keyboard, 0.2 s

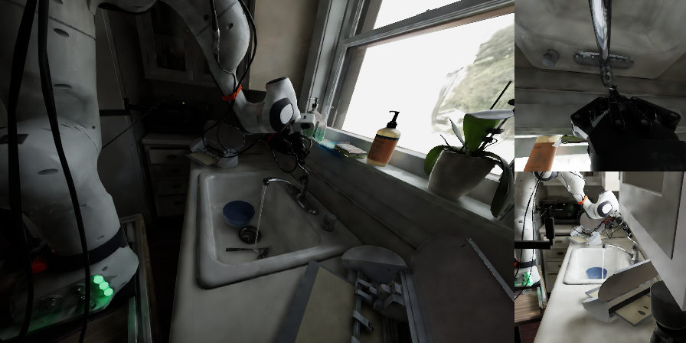R 220 242 661, 49 84 24, -43 -1 90, 6. Camera 441, 5 42 91, 99 -11 0

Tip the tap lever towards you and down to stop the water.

> a1 f1 s1
